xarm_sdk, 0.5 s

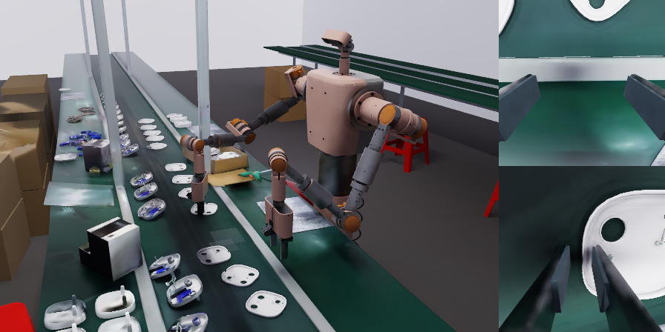R 574 -109 -2, 0 0 -100, -44 -90 0, 20. L 448 410 77, -2 1 -100, -2 -100 -1, 78. Camera 991 1612 843, -32 -88 -34, -94 34 0
right.set_servo_cartesian([574.1, -109.1, -1.8, 180.0, 0.0, -26.0])
right.set_gripper_position(214)
left.set_servo_cartesian([447.7, 409.5, 77.4, -179.5, 1.1, -1.0])
left.set_gripper_position(850)

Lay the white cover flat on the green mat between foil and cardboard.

right.set_servo_cartesian([574.1, -109.4, -6.4, 180.0, 0.0, -26.0])
right.set_gripper_position(93)
left.set_servo_cartesian([446.4, 411.3, 76.5, -179.4, 1.2, -0.9])
